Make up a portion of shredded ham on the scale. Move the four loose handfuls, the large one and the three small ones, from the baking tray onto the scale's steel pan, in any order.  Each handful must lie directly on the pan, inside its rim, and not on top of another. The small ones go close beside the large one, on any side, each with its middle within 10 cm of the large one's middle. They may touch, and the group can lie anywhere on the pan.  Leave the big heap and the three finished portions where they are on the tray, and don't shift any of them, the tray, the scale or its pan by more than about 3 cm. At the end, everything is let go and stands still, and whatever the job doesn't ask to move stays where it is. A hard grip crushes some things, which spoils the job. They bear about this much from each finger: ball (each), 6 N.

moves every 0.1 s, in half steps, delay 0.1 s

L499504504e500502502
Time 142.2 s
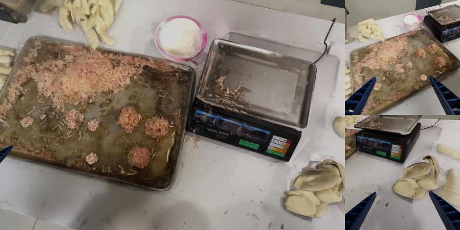C571 R600671234487559580599505513101e571647128 L403638286550556566580501440101e368639192

L494516513500498498500e499510506
L489532529499496496500e500522512
L485548540499496494500e501532518
L489564549499498494500e503540524
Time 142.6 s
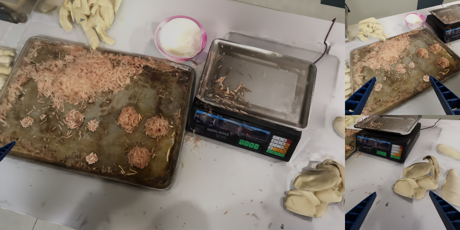C571 R600671234487559580599505513101e571647128 L400646292549556567581499441101e368644195

L495578556499498494500e504548530
L506590560e507552535
L518598560497502496500e510552539
L531604557495504497500e510550543
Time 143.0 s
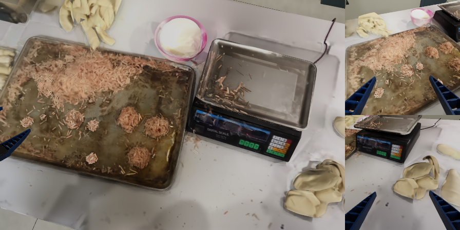C571 R600671234487559580599505513101e571647128 L401662303550555567581497442101e370652201

L543604555496506501500e513548544
L552600549496510503500e515546546
L559590542497512505500e517540544
L559580533499512504500e516534540
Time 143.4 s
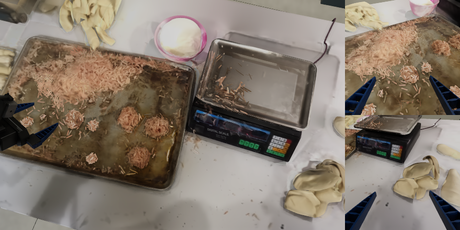C571 R600671234487559580599505513101e571647128 L410683313552559562578498437101e372661209

L554564526499512504500e514528532
L542548516499508504500e513520524
L527526511e507512513
L513510504e503506506
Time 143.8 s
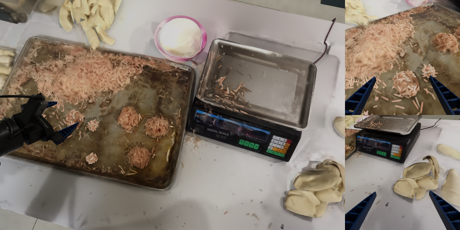C571 R600671234487559580599505513101e571647128 L418693317553560559574500433101e375665214

L504502501
hold
hold
hold
L502504500500502500477
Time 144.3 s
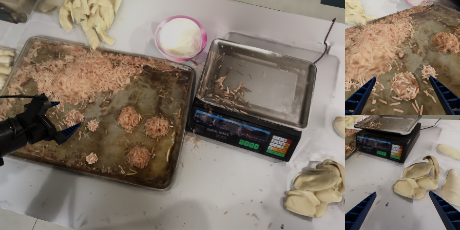C571 R600671234487559580599505513101e571647128 L419693317553560559574500433101e375666215

L502508498500502500477
L502510498500500500487
L500510498
L500510498
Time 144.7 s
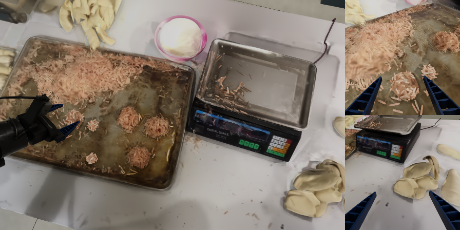C571 R600671234487559580599505513101e571647128 L419695317554560559574500433078e375667214

L500510498
L500510498
L500510498
L500510498
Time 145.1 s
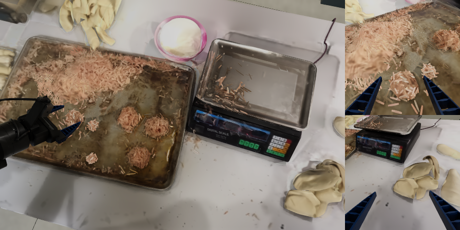C571 R600671234487559580599505513101e571647128 L419696317554560559574500432078e376667214

L498510498
L498510498
L498512498
L498512498
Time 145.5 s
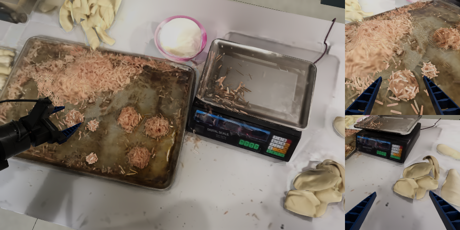C571 R600671234487559580599505513101e571647128 L419698317554560559574501432078e376668213

L498510498
L498510500
L500512500
L500512498
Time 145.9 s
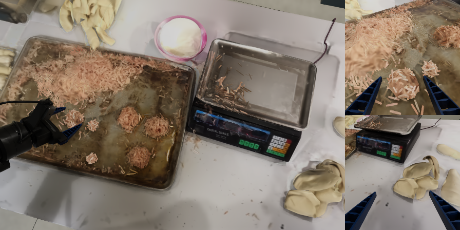C571 R600671234487559580599505513101e571647128 L419700317554560559574500432078e377669213

L500510498
L498510498
L498508498
L498508498500500500492
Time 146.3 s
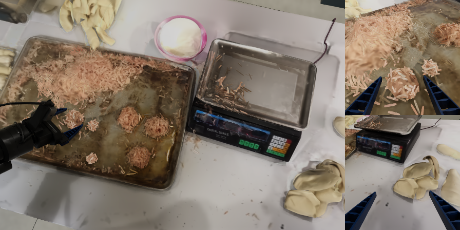C571 R600671234487559580599505513101e571647128 L420701316554560559574501432077e377669212

L498510500500500500492
L498510500498500500495
L498510500
L498508500
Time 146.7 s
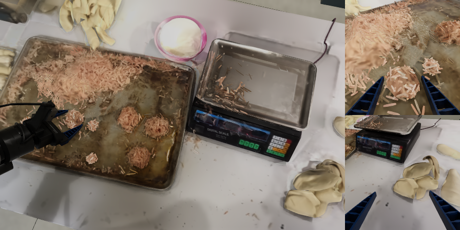C571 R600671234487559580599505513101e571647128 L420703316554560559574500432070e378670212

L498508500
L500508500
L500508500
L498510500
